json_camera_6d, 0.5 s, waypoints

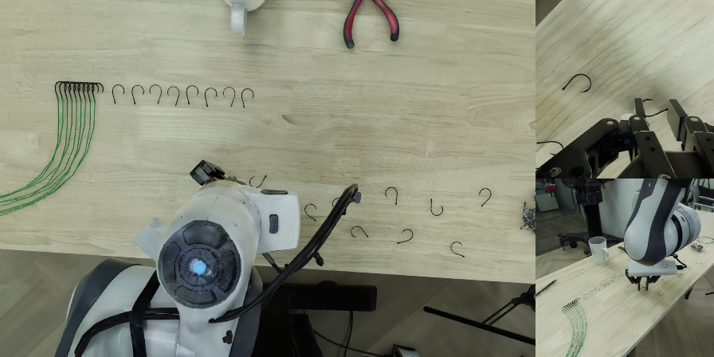R -45 18 742, 3 -15 99, -71 -69 -9, 28. Camera 751, -2 15 -99
{"arm": {"position": [-0.045, 0.018, 0.742], "rotation": [-0.700, 0.703, 0.128, -0.714, -0.695, -0.088], "gripper": 0.028}}

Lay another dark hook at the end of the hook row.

{"arm": {"position": [-0.026, -0.048, 0.710], "rotation": [-0.110, 0.983, 0.149, -0.994, -0.111, 0.000], "gripper": 0.000}}
